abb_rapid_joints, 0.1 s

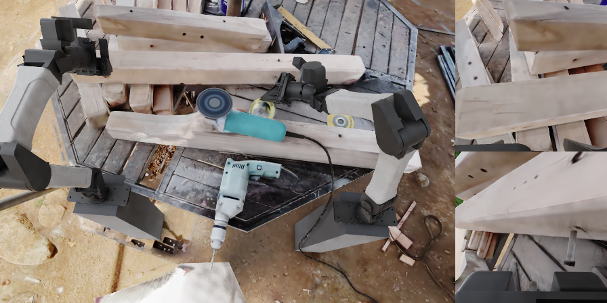R joints 31 113 66 16 -29 42, 369 -93 73, 40 80 -45, 31 -58 -76, 9. L joints 0 73 71 -41 -1 0, 339 442 214, 74 2 -67, 1 -100 -1, 74. Camera -214 6 901, 41 2 -91, 7 -100 1
T_ROB_R: MoveAbsJ [31.0,112.6,65.5,16.4,-29.1,41.8], vmax, fine, tool0;
T_ROB_R: g_MoveTo 9.1;
T_ROB_L: MoveAbsJ [-0.3,72.6,71.4,-40.7,-1.1,0.0], vmax, fine, tool0;
T_ROB_L: g_MoveTo 74.0;

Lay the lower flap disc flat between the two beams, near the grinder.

T_ROB_R: MoveAbsJ [31.2,114.6,63.7,19.3,-28.5,43.3], vmax, fine, tool0;
T_ROB_R: g_MoveTo 0.0;
